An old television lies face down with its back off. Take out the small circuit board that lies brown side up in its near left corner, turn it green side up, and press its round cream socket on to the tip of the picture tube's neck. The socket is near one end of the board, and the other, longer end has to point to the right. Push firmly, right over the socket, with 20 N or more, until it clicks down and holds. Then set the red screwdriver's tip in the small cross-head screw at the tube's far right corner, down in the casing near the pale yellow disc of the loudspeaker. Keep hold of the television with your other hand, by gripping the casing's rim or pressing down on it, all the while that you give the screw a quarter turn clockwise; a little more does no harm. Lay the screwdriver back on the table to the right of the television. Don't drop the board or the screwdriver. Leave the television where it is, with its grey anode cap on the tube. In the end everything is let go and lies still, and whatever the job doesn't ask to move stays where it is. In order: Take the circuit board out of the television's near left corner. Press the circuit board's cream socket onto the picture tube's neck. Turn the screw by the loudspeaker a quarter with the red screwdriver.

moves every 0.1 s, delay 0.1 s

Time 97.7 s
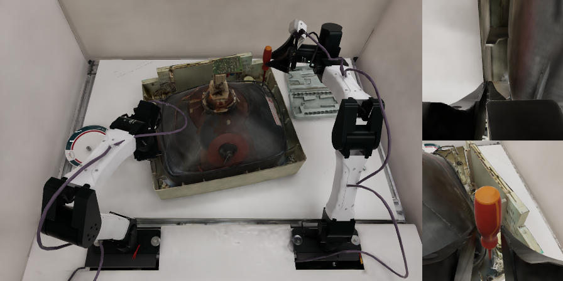C561 R544681428404511525524495597030 L448714355492594532598501520004

R504483498506499501490 L501503500
R501484499506499501490 L501503500
R499486499504499500490 L501503500
R498489498 L501503500
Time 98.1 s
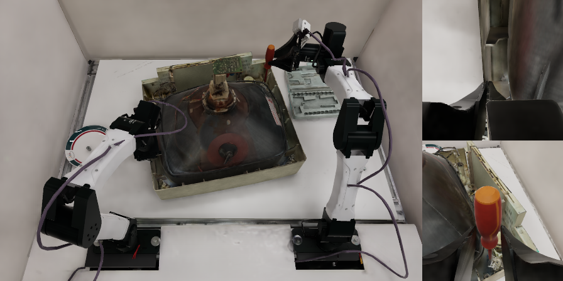C561 R544679428403509524523492597030 L448714355492594532598501520004

R499491498 L501503500
R499492498 L501503500
R500493498 L501503500
R500494499 L501503500
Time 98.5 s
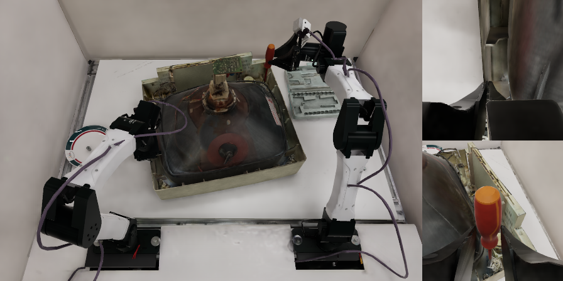C561 R544678428403509523523492597030 L448714355492594532598501520004

R500494500 L501503500
R500497500 L501503500
L501503500
R500503501 L501503500
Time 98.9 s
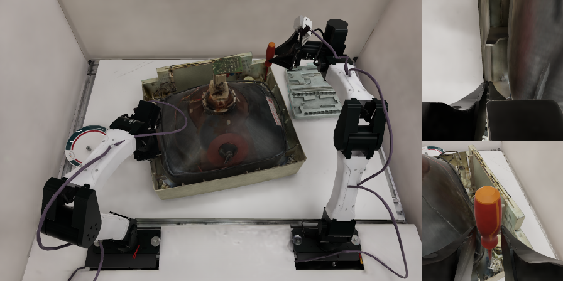C561 R544676428403509523523491597030 L448714355492594532598501520004

R500504501 L501503500
R500504501 L501503500
R501503501 L501503500
R501503502 L501503500
R501503501 L501503500
R500503501 L501503500
R500503501 L501503500
R501506504 L501503500
R502507505 L501503500
R502509506 L501503500
R502510508 L501503500
R502512510499501500490 L501503500
R503514512 L501503500
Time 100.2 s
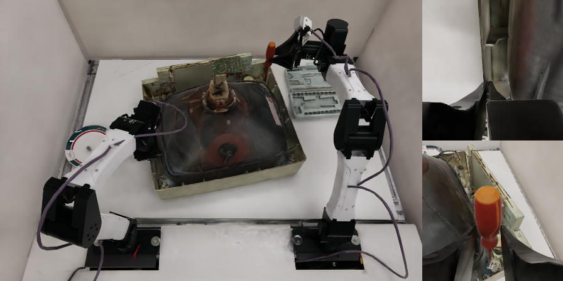C561 R545675428403509524523489597030 L448714355492594532598501520004

R503516512 L501503500
R503518511 L501503500
R503518510 L501503500
R503516509 L501503500
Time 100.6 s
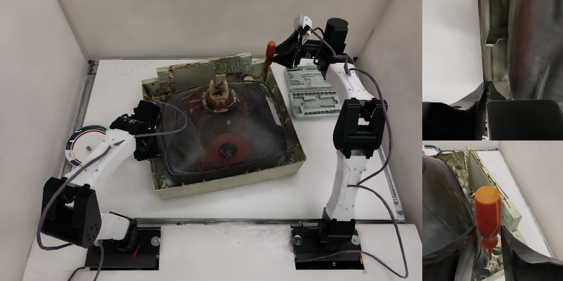C561 R545676429403509524523489597030 L448714355492594532598501520004

R503515508 L501503500
R503515508 L501503500
R503515508 L501503500
R502513507 L501503500
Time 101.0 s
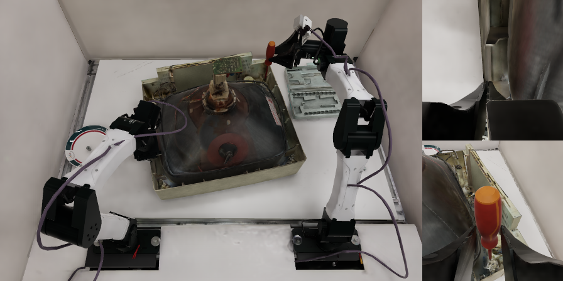C561 R545678430403509524524490597030 L448714355492594532598501520004

R501508505 L501503500
R500501502 L501503500
R500495500 L501503500
R499494500 L501503500
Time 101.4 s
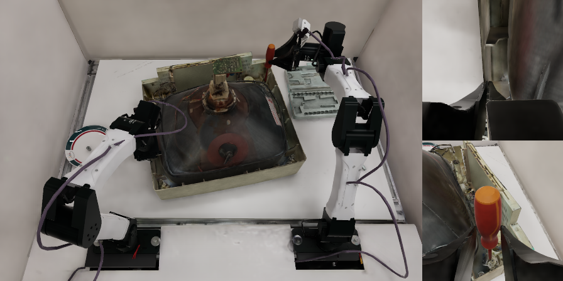C561 R545681431404509525524492597030 L448714355492594532598501520004

R500496499 L501503500
R500496499 L501503500
R500498499 L501503500
R499498499 L501503500
